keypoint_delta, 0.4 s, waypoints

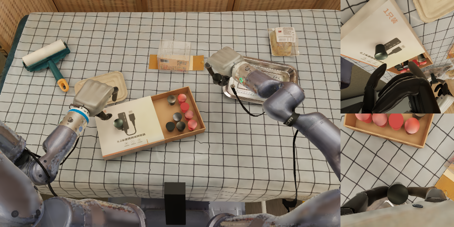R 141 769 470, -14 99 -9, -54 0 84, 23, tips -1 97 113, -16 119 140, -25 79 102, -36 79 79, -53 78 71. L -190 744 360, 59 81 -2, 26 -17 95, 39, tips 35 90 118, 61 123 134, 54 77 86, 61 79 67, 72 81 52. Camera 860, -1 91 41, 100 2 0

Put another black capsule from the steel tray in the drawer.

R354498433506500513518500460t500500500i500500500m500500500 L500500500502499507498501492t500500500i500500500
